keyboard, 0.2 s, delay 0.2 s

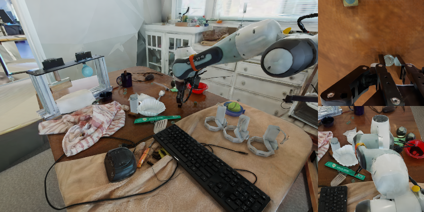R 120 509 868, 0 100 0, -32 0 -95, 18. Camera 522, -1 51 86, 100 2 0

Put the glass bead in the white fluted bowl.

> a5 r26 s3 j1 x18
